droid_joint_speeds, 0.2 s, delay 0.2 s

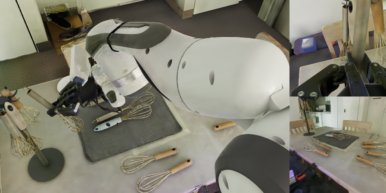R joints 28 -11 -15 -138 74 123 71, 475 286 367, 10 88 -47, 97 -19 -16, 18. Camera -28 204 958, 59 -24 -77, -37 -93 0

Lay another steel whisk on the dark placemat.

[-0.03, 0.00, 0.02, 0.00, 0.02, -0.02, -0.01, 1.00]
